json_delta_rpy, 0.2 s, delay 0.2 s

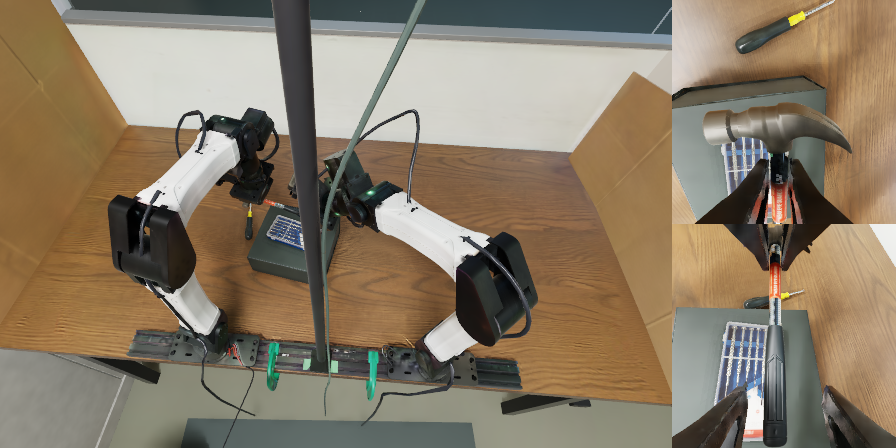R 294 63 209, 35 67 -66, 94 -26 23, 43. L 322 180 191, 19 0 -98, 95 -26 19, 9. Camera -183 -36 847, 56 3 -83, 8 -100 1

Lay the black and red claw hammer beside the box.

{"right": {"position": {"x": -0.5, "y": -0.5, "z": 0.8}, "rotation": {"roll": -0.1, "pitch": 0.0, "yaw": -0.2}, "grip": 0.46}, "left": {"grip": 0.00}}
